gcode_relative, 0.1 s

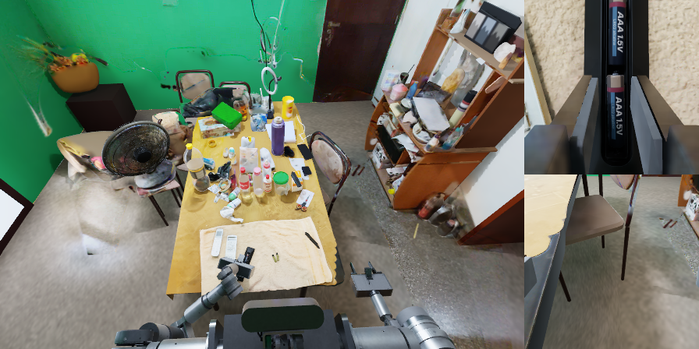R 366 -436 72, 92 -2 -38, -2 -100 1, 80. L 409 135 49, 44 -17 -88, -37 -93 -1, 15. Camera -63 36 1266, 66 -2 -75, -5 -100 -2

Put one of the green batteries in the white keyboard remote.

T2 G91 G1 X0.7 Y1.0 Z7.9 A0.3 B0.0 C-0.4 S22.3
